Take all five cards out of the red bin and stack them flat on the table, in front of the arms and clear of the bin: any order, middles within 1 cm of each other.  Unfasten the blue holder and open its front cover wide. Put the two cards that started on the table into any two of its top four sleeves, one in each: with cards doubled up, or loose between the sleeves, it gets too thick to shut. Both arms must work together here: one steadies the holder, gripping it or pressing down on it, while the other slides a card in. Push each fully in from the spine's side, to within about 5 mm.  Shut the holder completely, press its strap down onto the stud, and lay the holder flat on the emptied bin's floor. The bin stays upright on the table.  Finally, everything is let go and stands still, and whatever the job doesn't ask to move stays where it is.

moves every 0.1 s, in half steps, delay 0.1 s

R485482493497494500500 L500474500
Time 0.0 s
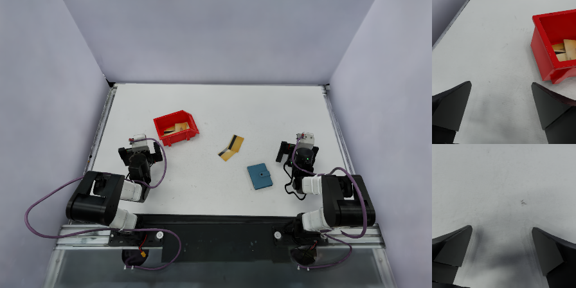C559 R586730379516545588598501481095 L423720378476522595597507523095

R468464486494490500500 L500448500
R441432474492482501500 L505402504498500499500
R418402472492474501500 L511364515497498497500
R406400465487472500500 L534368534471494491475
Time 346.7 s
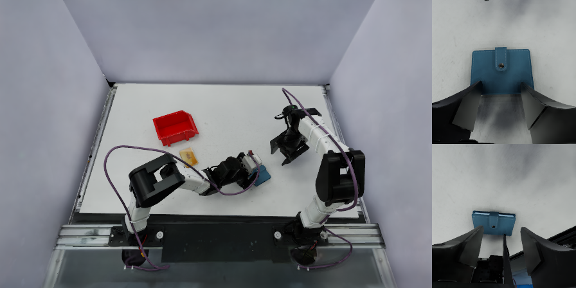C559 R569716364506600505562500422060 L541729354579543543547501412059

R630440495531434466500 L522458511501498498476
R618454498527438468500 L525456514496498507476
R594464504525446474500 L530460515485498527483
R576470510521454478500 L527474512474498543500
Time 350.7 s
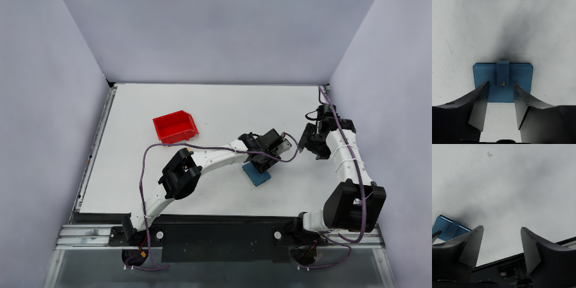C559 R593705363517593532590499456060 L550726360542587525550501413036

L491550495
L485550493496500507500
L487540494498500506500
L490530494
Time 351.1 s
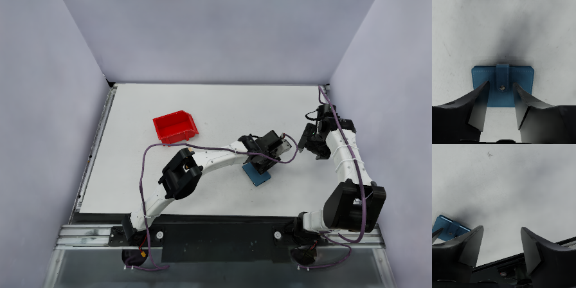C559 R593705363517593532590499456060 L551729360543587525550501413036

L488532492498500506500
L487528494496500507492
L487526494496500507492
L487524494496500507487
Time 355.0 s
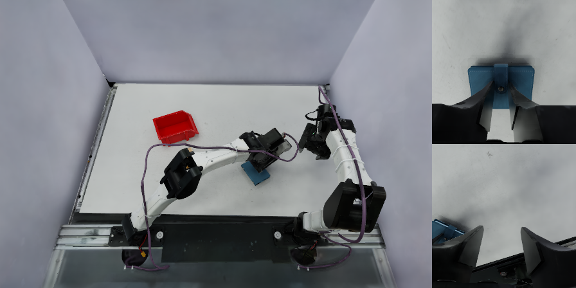C559 R593705363517593531590499456060 L549726358538590522550500413020

L503476503502500494490
L503482503
L502494501
hold
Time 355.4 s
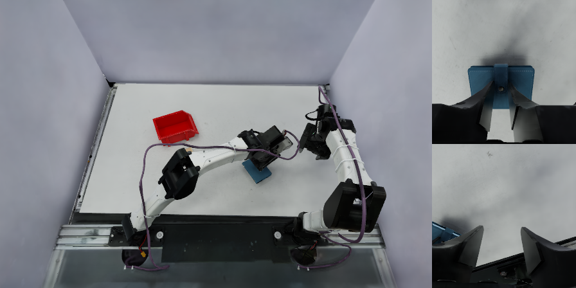C559 R593705363517593531590499456060 L549722359540588524550500413020

L500508500
L500508500
L500508500
L498508499
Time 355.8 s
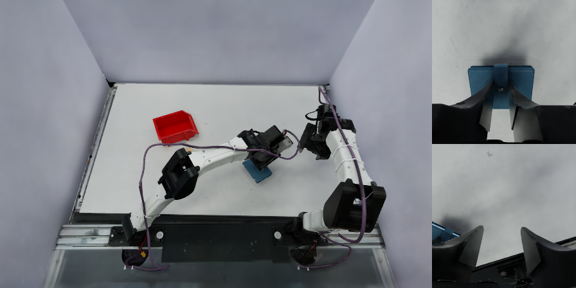C559 R593705363517593531590499456060 L550722359541588524550500413020

L498508499
L498508499
L498508499
L498508499
L498508499
L498506499
L498506499
L485494505
L473482514
L448462527499496502490
L427440540499490502490
L408418553500474500490
L400406559500460500490
L395412552499450502490
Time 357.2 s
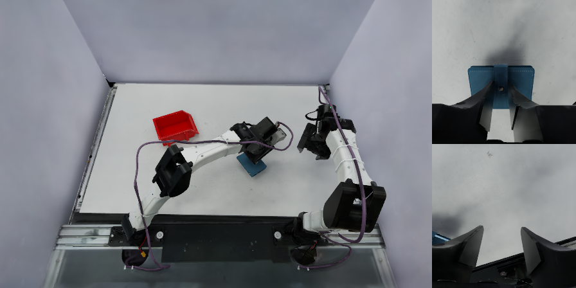C559 R593705363517593531590499456060 L542715365540587527555500417020

L395426547496442505490
L389440547495438506490
L384444553498434506490
L380446561500432503490
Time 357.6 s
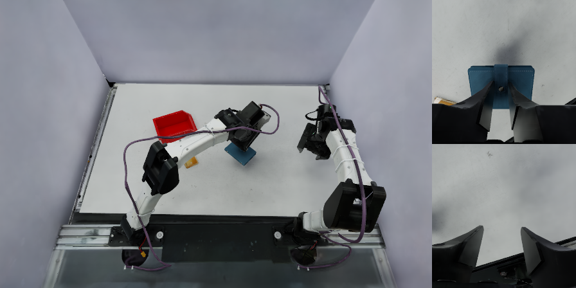C559 R593705363517593531590499456060 L528706373532588534573500432020

L376446565502432501490
L375456564503432500490
L372474561502432501490
L371488559499432504490
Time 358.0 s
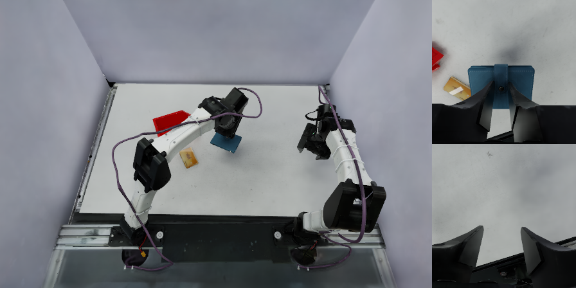C559 R593705363517593531590499456060 L512699383521587543590499457020

L369500552498434506490
L369504552496434507490
L369502549498434506490
L369498549498432506490
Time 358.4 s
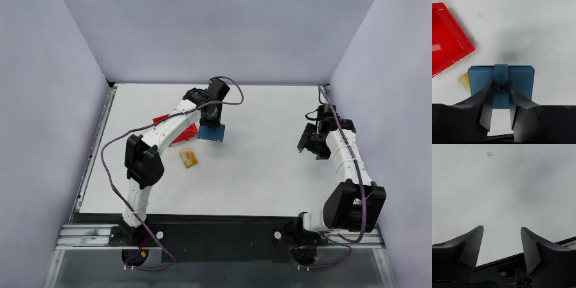C559 R593705363517593531590499456060 L495699393508588548599499486020

L369498549498432506490
L372496549498432506490
L374496553499434504490
L378506554498448506490
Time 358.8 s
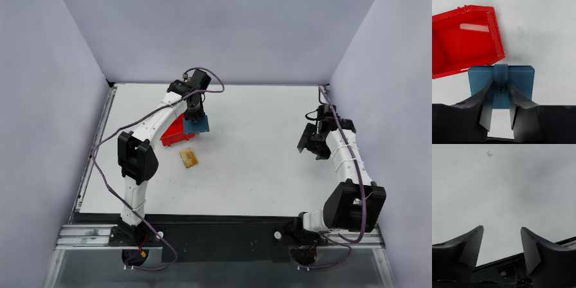C559 R593705363517593531590499456060 L478697401494587548599498516020

L379522552494462508490
L393530545492478509490
L407530542492488509490
L433534529494496508490
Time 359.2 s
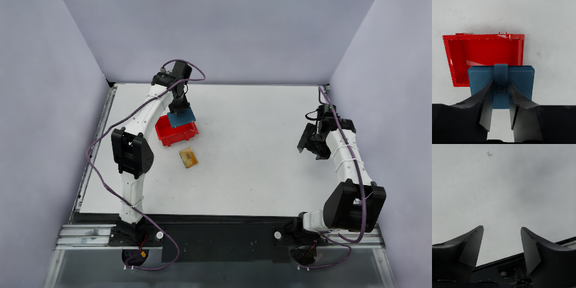C559 R593705363517593531590499456060 L461697409485587546594498535020

L456536523496500507490
L479532516496502505490
L491532508496502505490
L490530502493502505490
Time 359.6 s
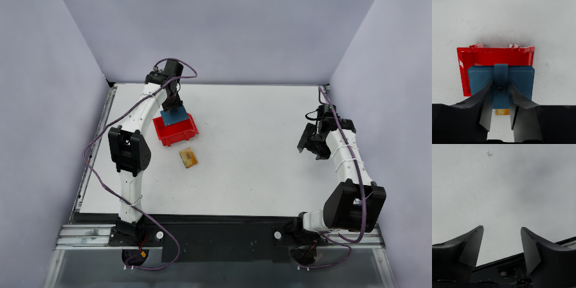C559 R593705363517593531590499456060 L455698412483587547593499536020

L490530499492500503490
L490528497492500503490
L490528497492500503490
L490528497492500503490
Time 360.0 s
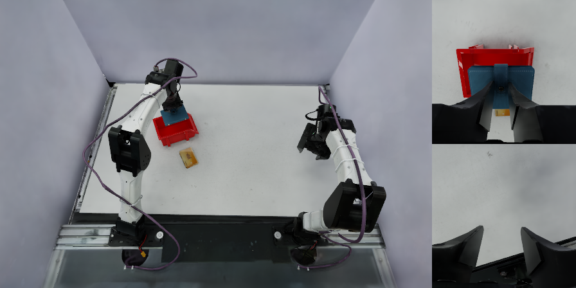C559 R593705363517593531590499456060 L455699413483587547593499536020

L491524498492500503490
L493518499
L497506497
L500496497
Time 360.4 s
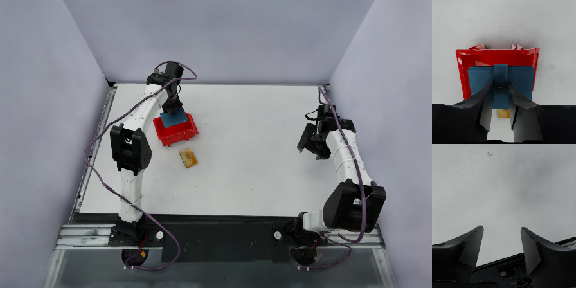C559 R593705363517593531590499456060 L454703413482588544593502536020

L500492497
L500492497
L500492497
L500492497
L501492498
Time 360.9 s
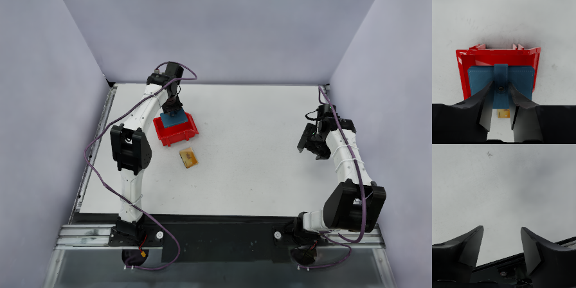C559 R593705363517593531590499456060 L454703413482588543593502536020

L500492500
L502492501
L502490501
L502490501
L503490503
L502492504
L502492504
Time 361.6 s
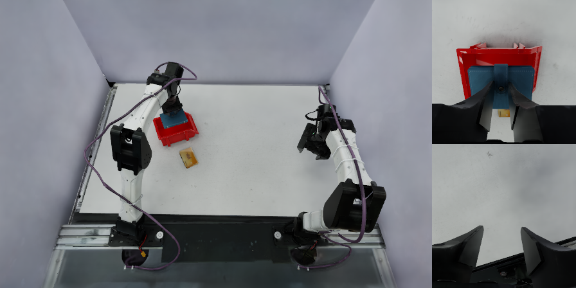C559 R593705363517593531590499456060 L454703412481589543593503536020

L502494501
L502494501
L502496501
L500508500
L499522502503502500490
L497536500
L495548496501504498490
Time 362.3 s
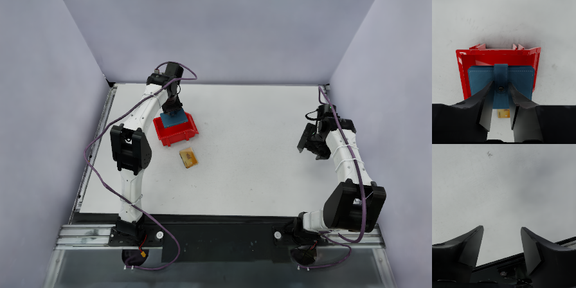C559 R593705363517593531590499456060 L454704412482588543593502536020

L496550499
L499548504505504497490
L499546507507502498490
L498548509507500498490
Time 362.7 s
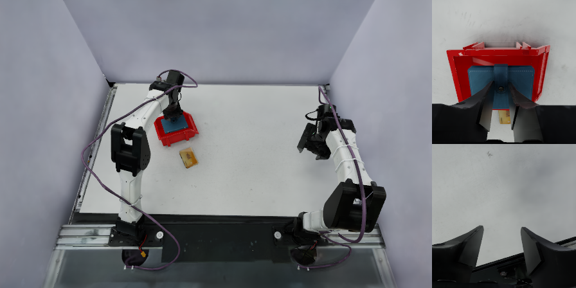C559 R593705363517593531590499456060 L453713411482589541594503534020

L496550507507500498490
L496552505507500498490
L496556505
L496554505
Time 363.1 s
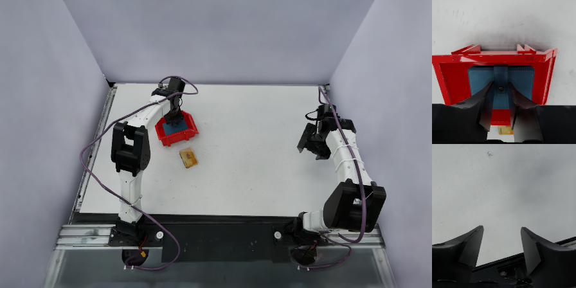C559 R593705363517593531590499456060 L453721411482589542594503534020

L496540507507500498490
L495530506
L495526503
L494526500
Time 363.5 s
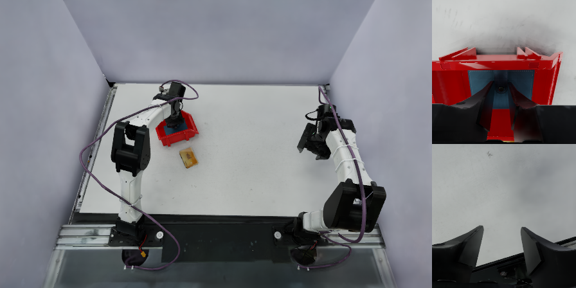C559 R593705363517593531590499456060 L454726412483588544594502534020

L493530496
L492532494
L492530494
L491526492
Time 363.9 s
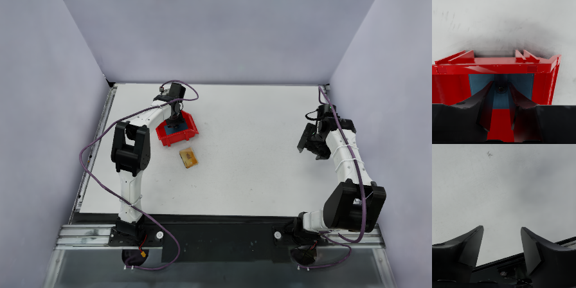C559 R593705363517593531590499456060 L454727413483587546594501534020

L491524492
L492524491
L492524491496500502515
L492520491496500502515
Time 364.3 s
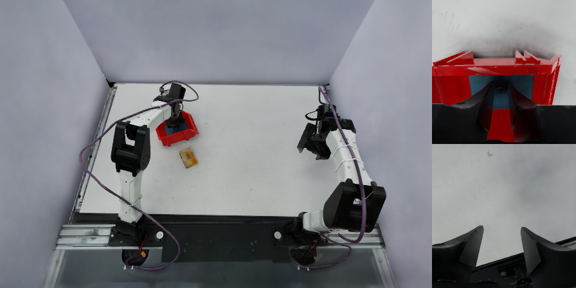C559 R593705363517593531590499456060 L454728412483587546594501534020

L495512496497500500513
L497510497
L498508496
L501508496
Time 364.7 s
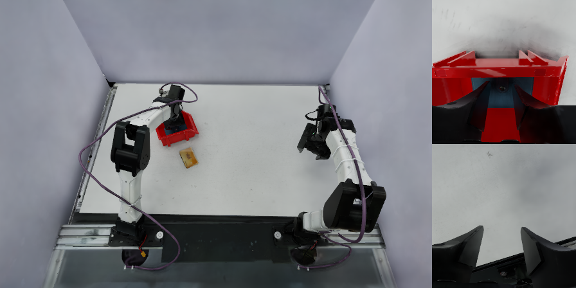C559 R593705363517593531590499456060 L453729412483587545594501534033

L501506496
L501506496
L503504497
L501504498
L501504498
L501504498
L500504497
L500504497
L500504497
L500504497
hold
L500504497
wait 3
L501482498
L501462498
L500424500
L503384508
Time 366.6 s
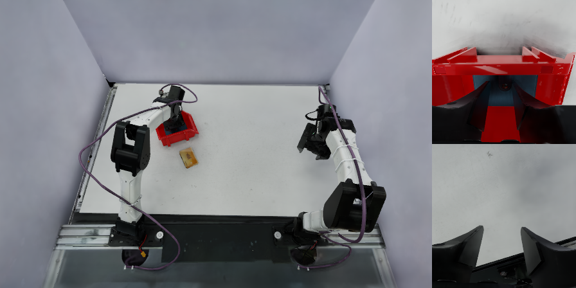C559 R593705363517593531590499456060 L452730410482589542594503534033

L505356512507500498500
L505348504507500498500
L511370478
L518394455
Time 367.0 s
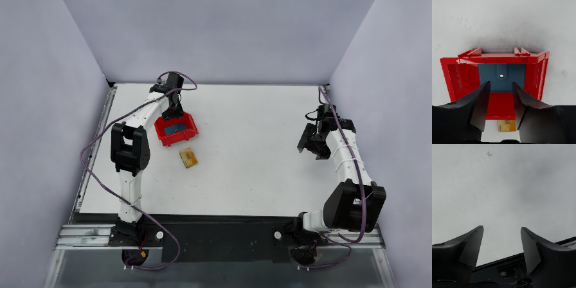C559 R593705363517593531590499456060 L453713413483588544594501534033

L521422444
L524424450
L520428470510498498500
L511438483513496498500
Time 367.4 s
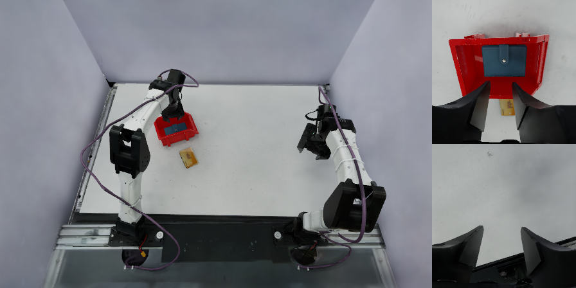C559 R593705363517593531590499456060 L455708407483590540595504532033

L501452493511494499500
L500458497511494499500
L498458499511494499500
L498458499511494499500
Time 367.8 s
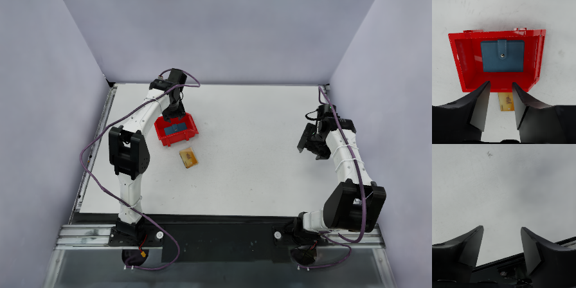C559 R593705363517593531590499456060 L456706405483590540595504532033

L498460499511496499500
L500466500510496501500
L502480501507498501500
L502496501
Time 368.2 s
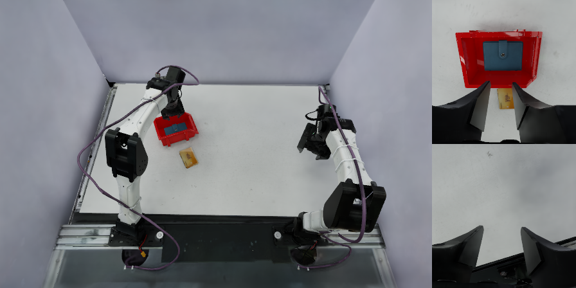C559 R593705363517593531590499456060 L456701405483588544594501534033

L500506503
L500508503
L500508503
L500508503
L500508503
L500508503
L500508503
L500508503
L500506503
L500506503
L500506503
L500506503
L500506503
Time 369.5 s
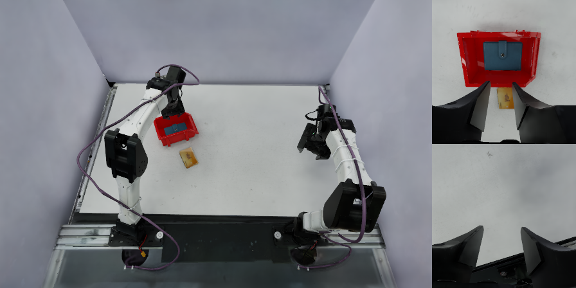C559 R593705363517593531590499456060 L456700405482588545594502535033

hold
hold
hold
hold
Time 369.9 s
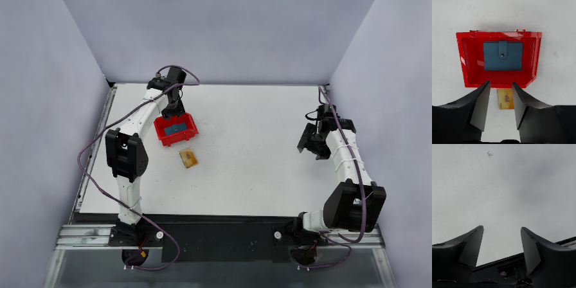C559 R593705363517593531590499456060 L456701405482588544594502535033

hold
hold
hold
hold
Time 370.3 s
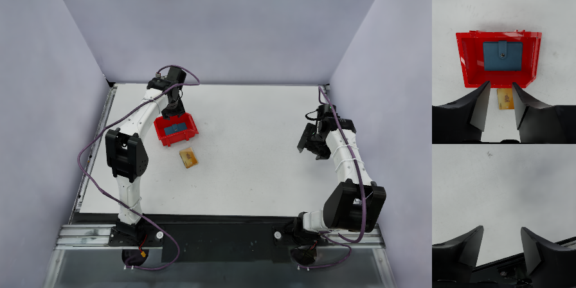C559 R593705363517593531590499456060 L456701405482588544594502535033

hold
hold
hold
hold
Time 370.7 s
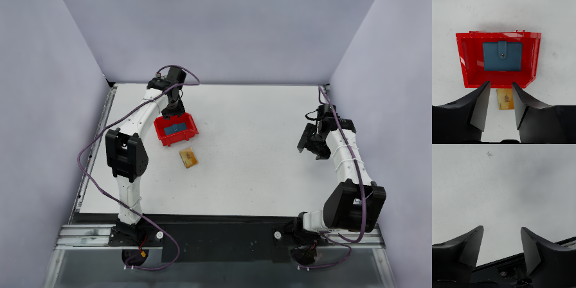C559 R593705363517593531590499456060 L456701405482588544594502535033

hold
hold
hold
hold
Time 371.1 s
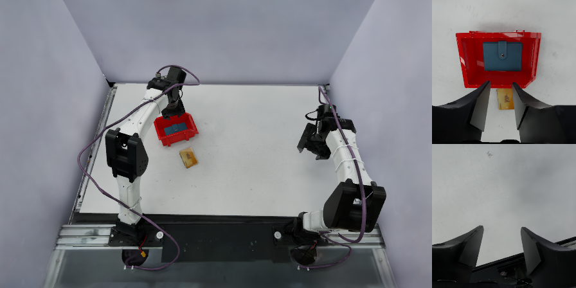C559 R593705363517593531590499456060 L456701405482588545594502535033

done
